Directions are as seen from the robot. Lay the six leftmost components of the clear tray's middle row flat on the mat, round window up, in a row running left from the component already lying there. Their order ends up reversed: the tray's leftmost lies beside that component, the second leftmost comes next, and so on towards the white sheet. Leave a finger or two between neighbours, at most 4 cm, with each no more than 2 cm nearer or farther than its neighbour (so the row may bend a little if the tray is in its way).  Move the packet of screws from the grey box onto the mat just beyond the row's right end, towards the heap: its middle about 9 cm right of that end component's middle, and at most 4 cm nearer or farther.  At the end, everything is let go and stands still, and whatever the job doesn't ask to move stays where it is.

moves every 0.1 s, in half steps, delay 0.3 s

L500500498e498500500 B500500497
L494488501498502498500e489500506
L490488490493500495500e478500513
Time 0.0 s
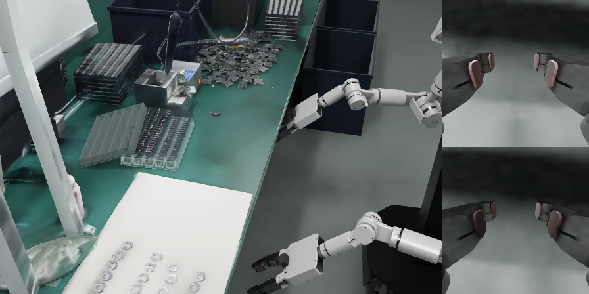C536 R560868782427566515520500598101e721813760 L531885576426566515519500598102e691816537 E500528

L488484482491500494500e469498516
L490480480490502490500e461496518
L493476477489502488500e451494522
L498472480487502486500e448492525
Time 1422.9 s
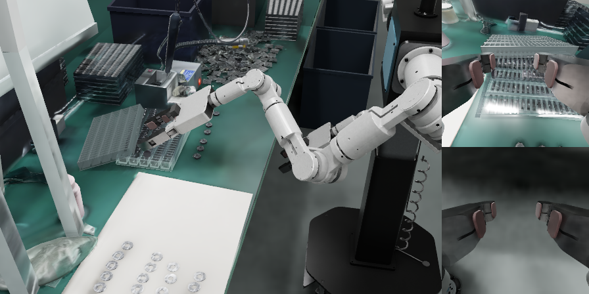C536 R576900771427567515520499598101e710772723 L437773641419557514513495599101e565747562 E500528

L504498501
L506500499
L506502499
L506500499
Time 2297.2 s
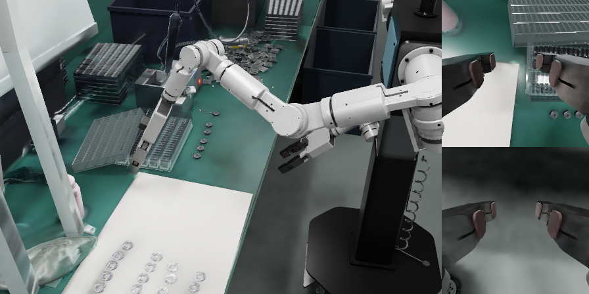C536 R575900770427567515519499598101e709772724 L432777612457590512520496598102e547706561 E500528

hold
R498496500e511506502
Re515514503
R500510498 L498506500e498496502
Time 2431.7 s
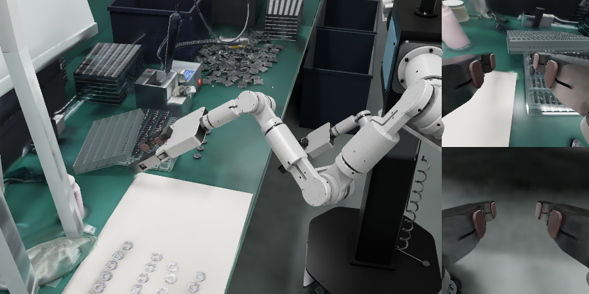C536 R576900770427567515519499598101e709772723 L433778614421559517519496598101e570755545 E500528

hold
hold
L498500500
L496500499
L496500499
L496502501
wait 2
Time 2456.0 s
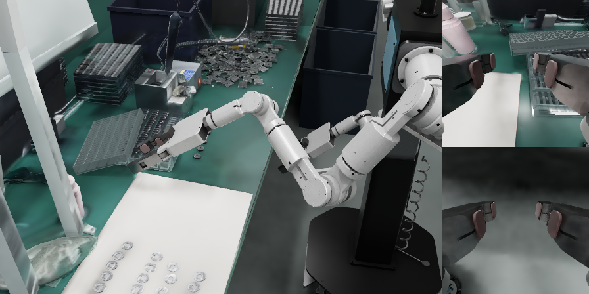C536 R576900770427567515519499598101e709772723 L433776612418556512518505598101e571756545 E500528

hold
L502502498
L500504498
hold
L496500501
L496500501
L498502500
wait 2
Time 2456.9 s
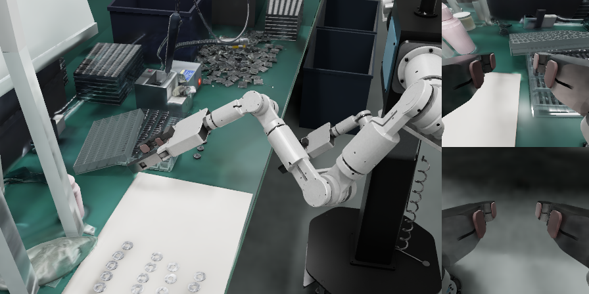C536 R576900770427567515519499598101e709772723 L433776612418556512518505598101e571756545 E500528

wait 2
L498494500
L498490502
L500488500
L500488500
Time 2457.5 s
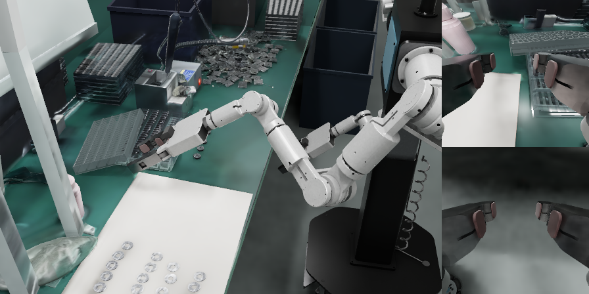C536 R576900770427567515519499598101e709772723 L433776612418556512518505598101e571756545 E500528

L502486502
L505484503499500496500
L505492503
L500494502
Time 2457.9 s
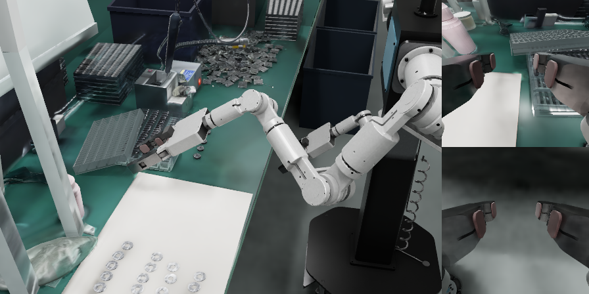C536 R576900771427567515520499598101e710772723 L433776612418557511518506598101e570755546 E500528

hold
hold
hold
L500500502502500498500
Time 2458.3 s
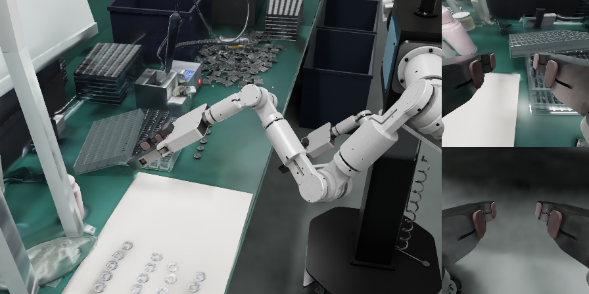C536 R576900771427567515520499598101e710772723 L433774613419558512518506598101e568753547 E500528

L503500504503500495500
L505502503505500495500
L503498504505500495500
L503498505505500493500
L501498504
hold
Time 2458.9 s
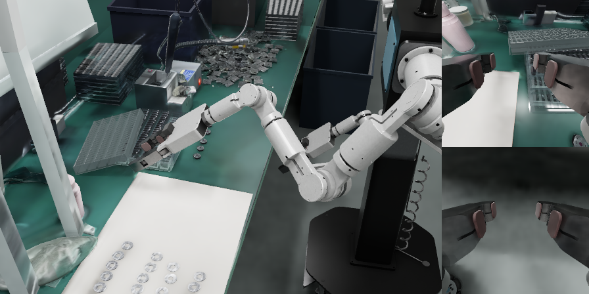C536 R576900771427567515520499598101e710772723 L435775613422561513519502598101e568752548 E500528

hold
hold
hold
L502502502502500498500
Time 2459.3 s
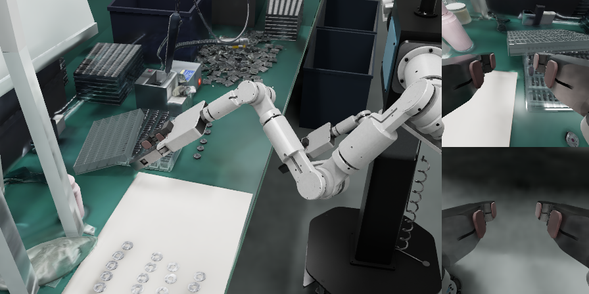C536 R576900771427567515520499598101e710772723 L435775614423562514519501598101e567751548 E500528

L502504502503500495500
L502502502
L502502502503500495500
L503504504503500495500
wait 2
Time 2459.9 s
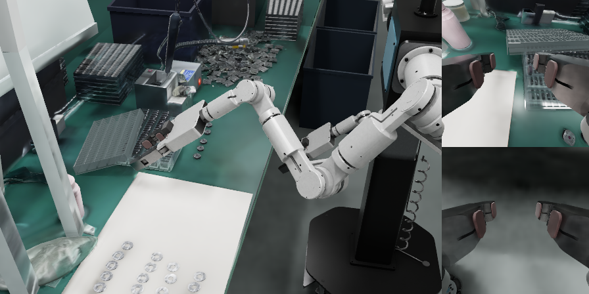C536 R576900771427567515520499598101e710772723 L435775615425564516519498598101e566751548 E500528

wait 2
L502500498498500500500
L501500496496500501500
L499498496494500501500
L499498496492500502500
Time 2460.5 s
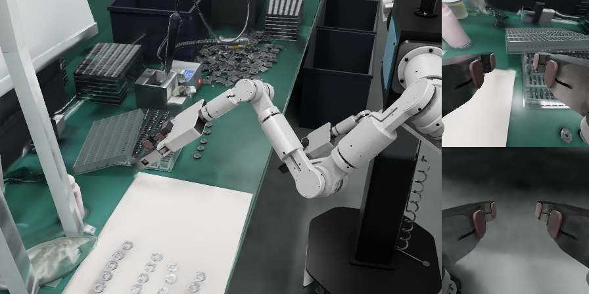C536 R576900771427567515520499598101e710772723 L436775615425564516519498598101e566750549 E500528

hold
hold
hold
hold
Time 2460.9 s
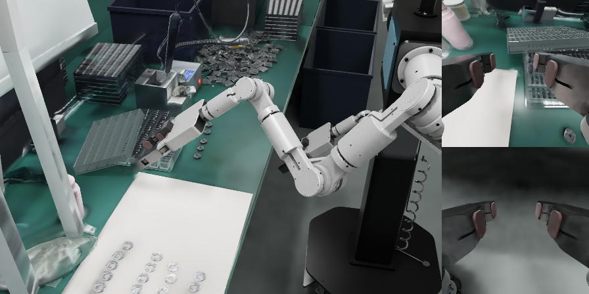C536 R576900771427567515520499598101e710772723 L436775614425564513519501598101e565749549 E500528

hold
L501496496494500501500
L502494489488500502500
L501498494492500502500
L498502498
L497504496
L499504496
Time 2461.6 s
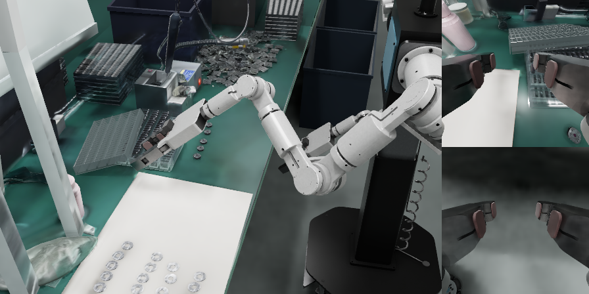C536 R576900771427567515520499598101e710772723 L436774613424564510518507598101e565749550 E500528

L498504498
L496504499
L498504498
L498504500
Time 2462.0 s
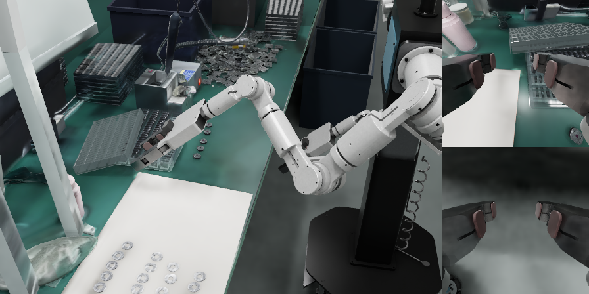C536 R576900771427567515520499598101e710772723 L436774613424564510519507598101e565748550 E500528

hold
hold
hold
hold
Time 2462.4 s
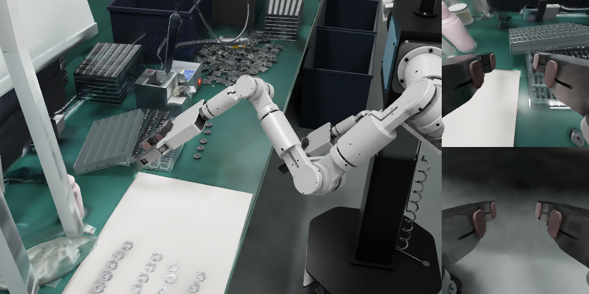C536 R576900771427567515520499598101e710772723 L435775613424564510519507598101e565748550 E500528

L500502498
L500506500
L500506500
L498506498
L498506498
L500506498
L502506500
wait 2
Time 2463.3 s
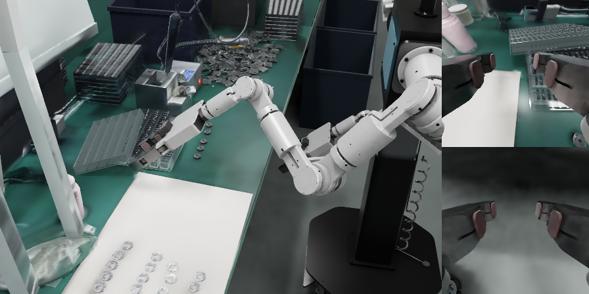C536 R576900771427567515520499598101e710772723 L434775613423564510519507598101e565749550 E500528

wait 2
L498502500
L496504501
L496504503
L496502501
L496502501
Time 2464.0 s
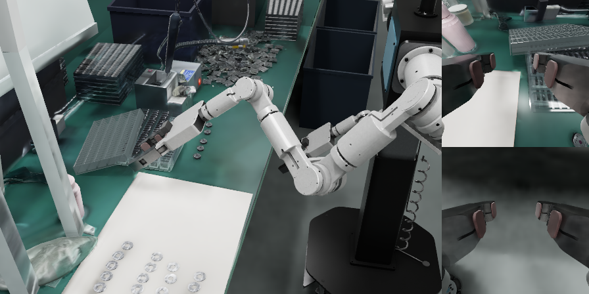C536 R576900771427567515520499598101e710772723 L434775613423563510518507598101e565749550 E500528

hold
hold
hold
hold
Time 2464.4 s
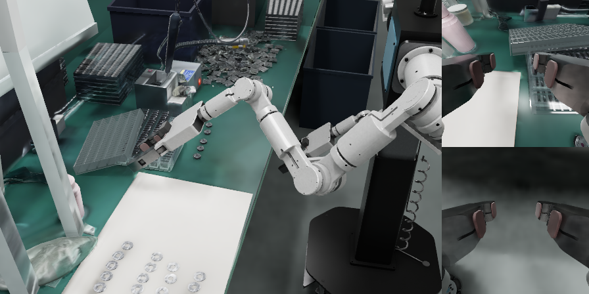C536 R576900771427567515520499598101e710772723 L433776613423563510518507598101e565749550 E500528

hold
hold
L502502500
hold
L504502499
L504500501
L504500499
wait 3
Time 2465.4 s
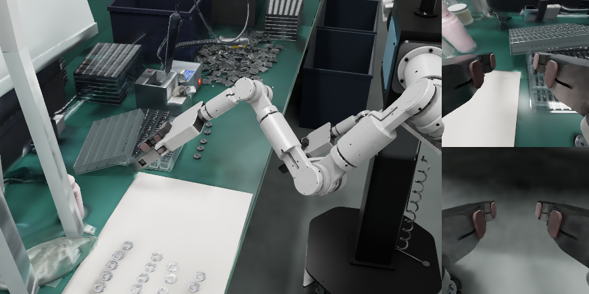C536 R576900771427567515520499598101e710772723 L434776613423564510518507598101e565749550 E500528

hold
L498500500
hold
L496500501
L496500501
L496500501
L494502501
hold
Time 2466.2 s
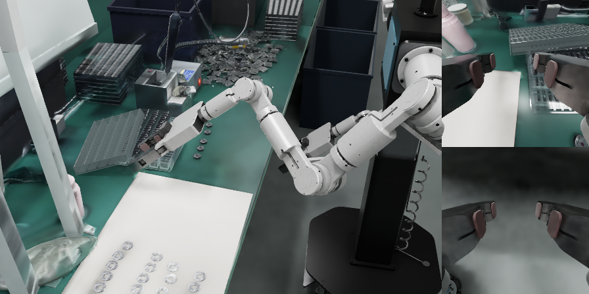C536 R576900771427567515520499598101e710772723 L433776613423564510518507598101e565749550 E500528

L500500500
L500500500500500500500
L498492498
hold
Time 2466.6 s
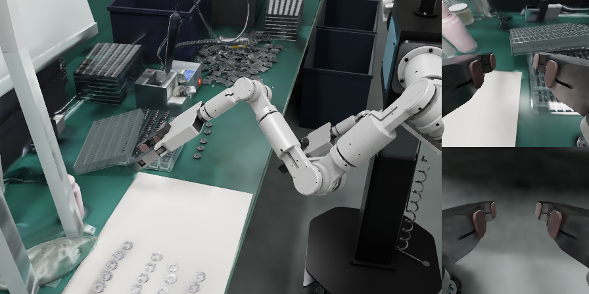C536 R576900771427567515520499598101e710772723 L433776612423564509518507598101e564748550 E500528

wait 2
L500502500
L500504502
L500504502
L500506502
L502508502500502498500
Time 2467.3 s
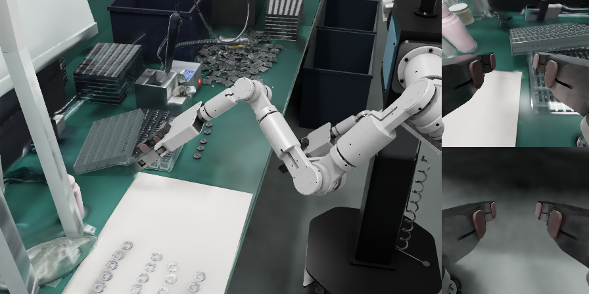C536 R576900771427567515520499598101e710772723 L433776612423564509518507598101e564749550 E500528

L502506502
hold
L504500499
L504500499
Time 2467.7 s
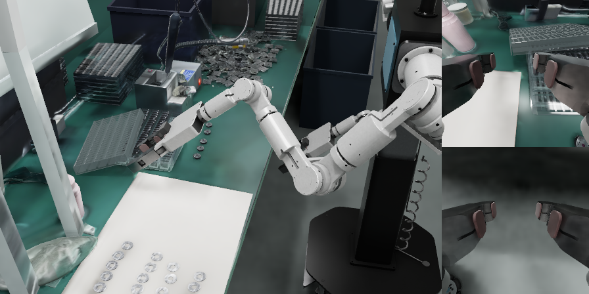C536 R576900771427567515520499598101e710772723 L433776612424564510518507598101e565749549 E500528

L504502499
hold
hold
hold
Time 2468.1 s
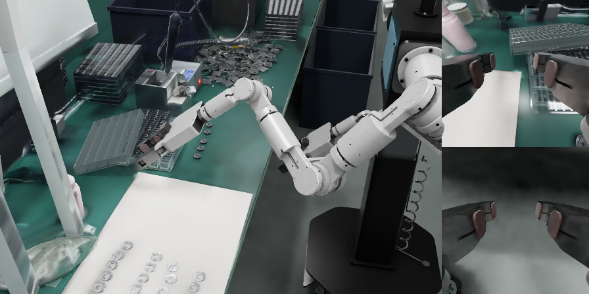C536 R576900771427567515520499598101e710772723 L433776612424564510518507598101e565749549 E500528

hold
L502500502
L503502504
L502502502
L504500501
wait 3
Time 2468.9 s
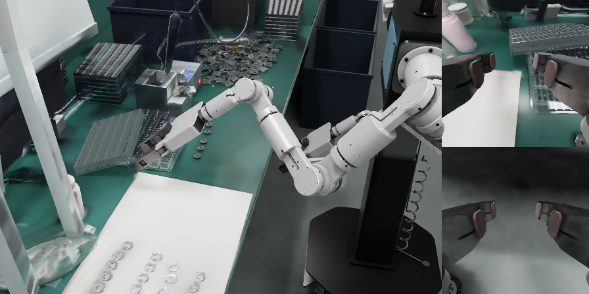C536 R576900771427567515520499598101e710772723 L434776612424564510518507598101e565749549 E500528

hold
L500496500
L500494498
L500492500
L500490500
L500488500
L500486502
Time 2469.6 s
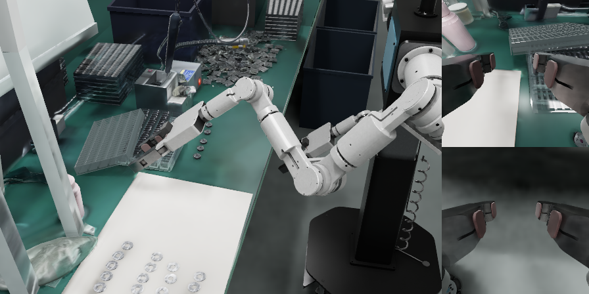C536 R576900771427567515520499598101e710772723 L434776612424564509518507598101e565749549 E500528

L498492502
L498498500
hold
hold
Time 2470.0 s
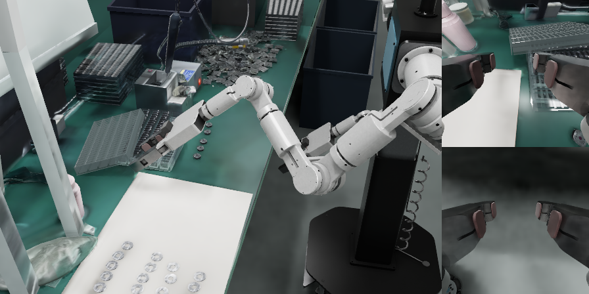C536 R576900771427567515520499598101e710772723 L435775612424565509519508598101e564748550 E500528

L500500502504500499500
L503500504506500499500
L503500504506500499500
L503502505506500499500
L503502504506500499500
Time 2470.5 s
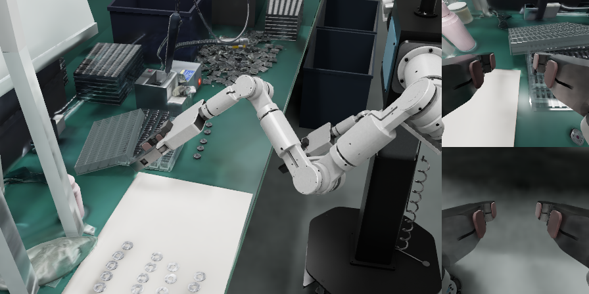C536 R576900771427567515520499598101e710772723 L435774613424565510519506598101e564748550 E500528

hold
hold
hold
hold
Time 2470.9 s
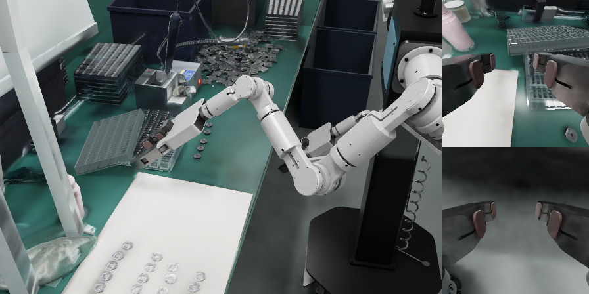C536 R576900771427567515520499598101e710772723 L435774613425565513519503598101e565749549 E500528

L498502502502500500500
L499504504506500499500
L501504504506500499500
L501506504506498499500
L501504504
hold
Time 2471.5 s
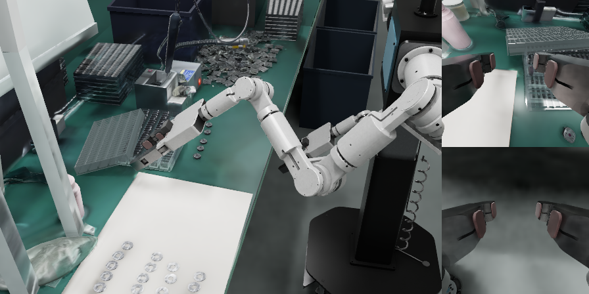C536 R576900771427567515520499598101e710772723 L435775614425565515519499598101e565749549 E500528

hold
hold
hold
L502498498496500501500
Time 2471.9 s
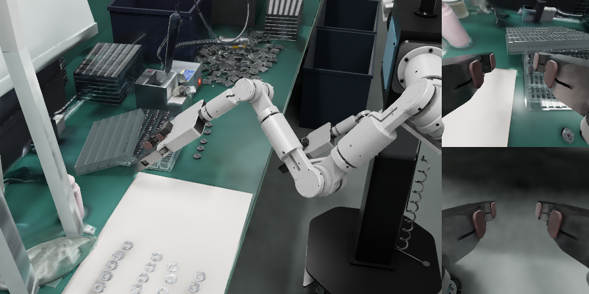C536 R576900771427567515520499598101e710772723 L435775614425565515518498598101e566750549 E500528

L505496495490500502500
L504498497492502502500
hold
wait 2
L502498498494500501500
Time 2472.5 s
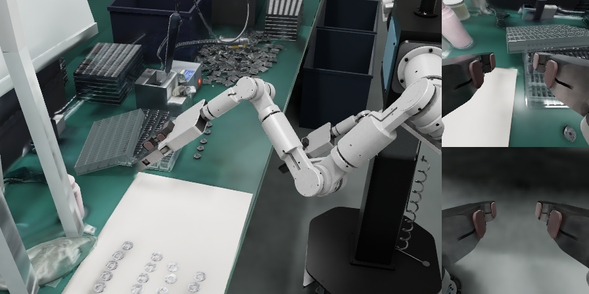C536 R576900771427567515520499598101e710772723 L436775614425565513519502598101e565749549 E500528

L503496495488500502500
L499496496492500502500
L498500498
L497504496
L498506498
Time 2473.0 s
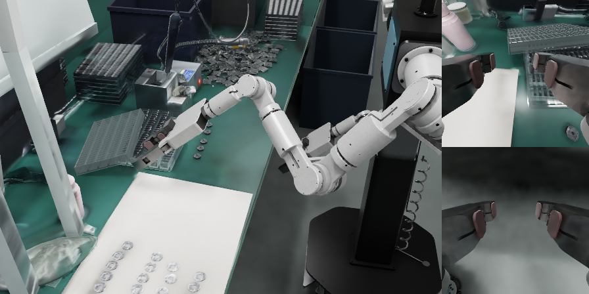C536 R576900771427567515520499598101e710772723 L437774614424565510519507598101e565749550 E500528

L498506498
L498504500
hold
hold
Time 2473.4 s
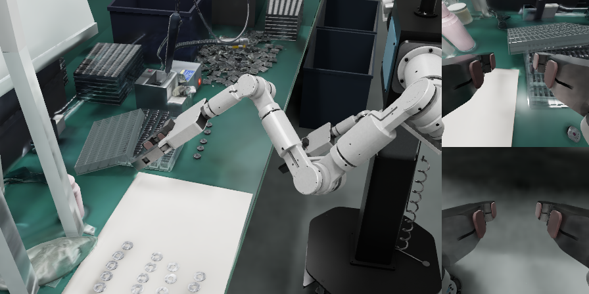C536 R576900771427567515520499598101e710772723 L436775614424565510519507598101e564749550 E500528

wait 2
L500502500
L500506500
L500506500
L500506500
L500506498
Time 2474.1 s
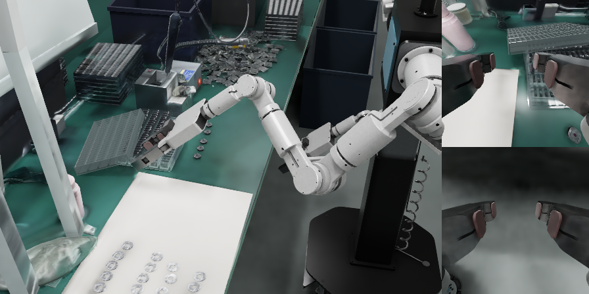C536 R576900771427567515520499598101e710772723 L436775614424564510519507598101e565749550 E500528

hold
hold
hold
hold
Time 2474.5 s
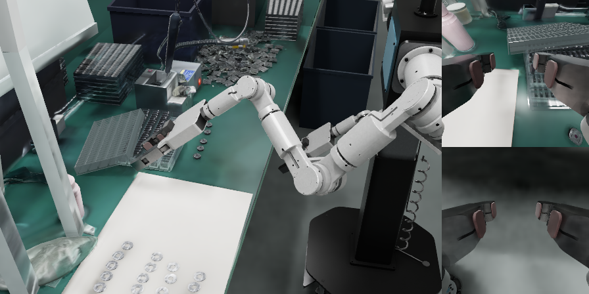C536 R576900771427567515520499598101e710772723 L436775614424564510519507598101e565749550 E500528

hold
L502498500
L502494500
L502492500
L500492498
L500496498
L500502498
L500506498
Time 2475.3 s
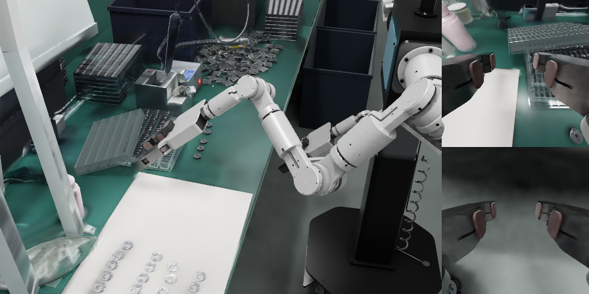C536 R576900771427567515520499598101e710772723 L436775613424564510519507598101e565749550 E500528

L498504498
L498504500
hold
L500504500
L500504500
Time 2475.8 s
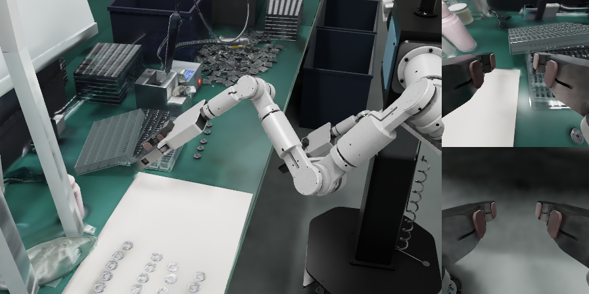C536 R576900771427567515520499598101e710772723 L436775613424564510519507598101e565749549 E500528

L500504500
hold
hold
hold
hold
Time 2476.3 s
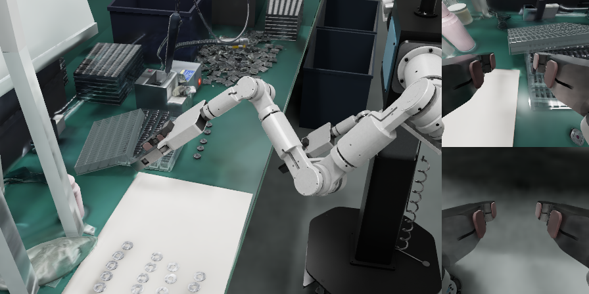C536 R576900771427567515520499598101e710772723 L436775613424564510519507598101e565749549 E500528

L498500498
L498502498
L496502499
L496500499
L498502500
L498502500
hold
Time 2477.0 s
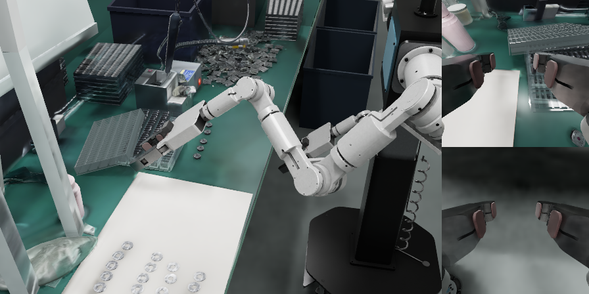C536 R576900771427567515520499598101e710772723 L435775613424564510519507598101e565749549 E500528

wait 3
L498502498
L496500499
hold
L498502500
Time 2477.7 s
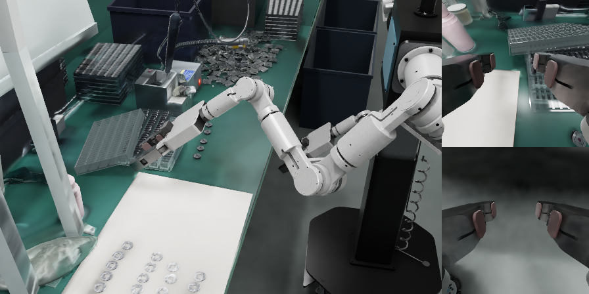C536 R576900771427567515520499598101e710772723 L434775613424564510519507598101e565749549 E500528

hold
hold
hold
hold
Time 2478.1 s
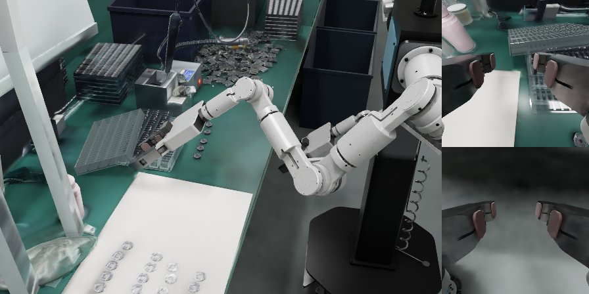C536 R576900771427567515520499598101e710772723 L434776613424564510519507598101e565749549 E500528

L502502500
L504500499
hold
L504502499
L504502499
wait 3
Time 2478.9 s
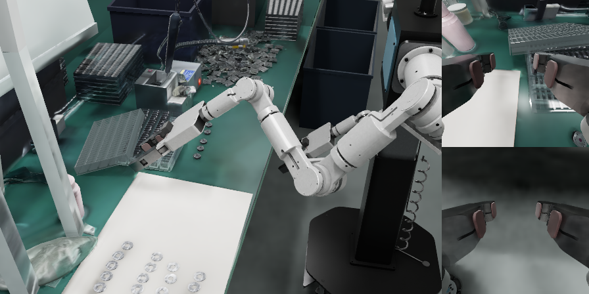C536 R576900771427567515520499598101e710772723 L435776613424564510519507598101e565749549 E500528

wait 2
L502500502
L502500502499500496500
hold
L498498502499500496500
L498500502499500494500
L498498500499500494500
